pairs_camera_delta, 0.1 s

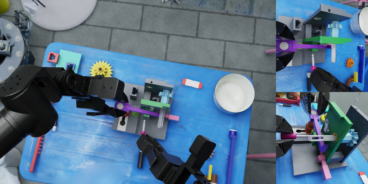R 18 130 1012, -49 -49 72, 70 27 66, 13. L -45 38 1011, 56 28 78, -20 96 -20, 24. Camera 1089, 0 -21 -98

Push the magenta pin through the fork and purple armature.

R: rotation rx=-0.1 ry=+0.1 rz=+0.0 grip=-13 | L: position x=+0 y=+2 z=+4 rotation rx=-0.1 ry=-0.1 rz=+0.0 grip=-24
